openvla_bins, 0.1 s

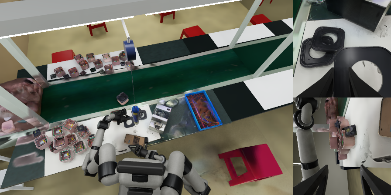R -116 363 1178, -90 -25 37, 19 54 82, 47. L -150 168 1320, 80 13 59, 24 83 -50, 20. Camera 1304, 2 -51 -86

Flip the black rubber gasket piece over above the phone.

128 128 128 128 128 128 137 126 132 126 127 128 126 24
